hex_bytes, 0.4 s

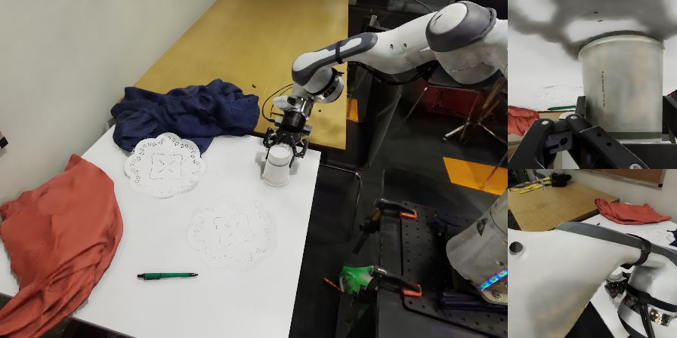R 138 688 768, -30 56 -77, 93 -1 -37, 74. Camera 747, 6 68 73, 100 -9 0

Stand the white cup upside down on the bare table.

8067FF8018008008002B7
